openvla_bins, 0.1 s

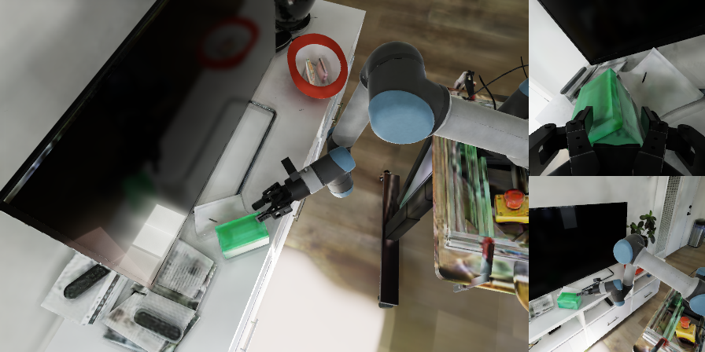R -15 103 999, -84 53 9, -19 -45 87, 55. Camera 1215, -2 -45 -89

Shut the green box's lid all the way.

128 127 126 128 128 128 166
